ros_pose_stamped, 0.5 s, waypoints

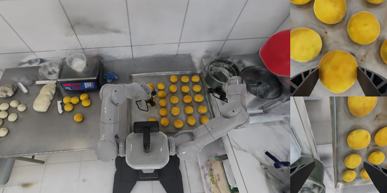R 451 -544 134, 34 14 -93, -1 99 15, 89. L 426 -46 36, 15 -23 -96, -83 -55 0, 70. Camera -164 -6 1200, 49 1 -87, -3 -100 -2
right_pose: {position: {x: 0.4515, y: -0.5439, z: 0.1339}, orientation: {x: 0.005, y: 0.982, z: 0.074, w: 0.171}}
right_gripper: {position: 0.0891}
left_pose: {position: {x: 0.4259, y: -0.0456, z: 0.0355}, orientation: {x: 0.873, y: -0.467, z: 0.124, w: 0.066}}
left_gripper: {position: 0.0699}

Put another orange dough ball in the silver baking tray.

right_pose: {position: {x: 0.4513, y: -0.5440, z: 0.1336}, orientation: {x: 0.005, y: 0.982, z: 0.074, w: 0.171}}
right_gripper: {position: 0.0894}
left_pose: {position: {x: 0.4260, y: -0.0450, z: 0.0236}, orientation: {x: 0.871, y: -0.471, z: 0.124, w: 0.066}}
left_gripper: {position: 0.0818}
